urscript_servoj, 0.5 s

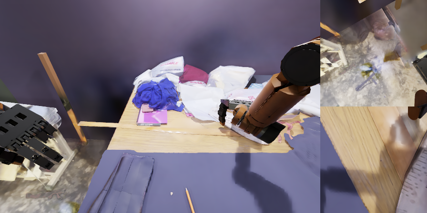R joints 15 86 87 88 62 -55 -20, 696 -423 39, -15 16 -98, -27 94 20, 150, tips -97 -48 166, -185 -206 112, -162 -231 107, -37 -90 43, -19 -109 35. L joints -71 -31 -138 95 -151 -109 -99, 397 471 139, 2 11 -99, 22 -97 -11, 101, tips -98 62 158, -140 167 148, -116 190 146, -37 90 42, -18 109 35. Torso joints 611. Base. Camera 92 0 601, 80 0 -60, -1 -100 0
servoj([0.2551, 1.5010, 1.5152, 1.5397, 1.0837, -0.9649, -0.3564]) # right
rq_move(0) # right
set_thumb([-0.097, -0.048, 0.166]) # right
set_index([-0.185, -0.206, 0.112]) # right
set_middle([-0.162, -0.231, 0.107]) # right
set_ring([-0.037, -0.090, 0.043]) # right
set_little([-0.019, -0.109, 0.035]) # right
servoj([-1.2402, -0.5424, -2.4122, 1.6541, -2.6317, -1.9096, -1.7313]) # left
rq_move(84) # left
set_thumb([-0.098, 0.062, 0.158]) # left
set_index([-0.140, 0.167, 0.148]) # left
set_middle([-0.116, 0.190, 0.146]) # left
set_ring([-0.037, 0.090, 0.042]) # left
set_little([-0.018, 0.109, 0.035]) # left
set_torso([0.611])
set_base([0.000, 0.000, 0.0000])

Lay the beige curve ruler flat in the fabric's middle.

servoj([0.2143, 1.5071, 1.5356, 1.4771, 1.1437, -0.9760, -0.4020]) # right
set_index([-0.185, -0.206, 0.111]) # right
rq_move(85) # left
set_thumb([-0.098, 0.062, 0.159]) # left
set_index([-0.140, 0.167, 0.147]) # left
set_ring([-0.037, 0.091, 0.043]) # left
set_base([0.000, 0.000, 0.0004])
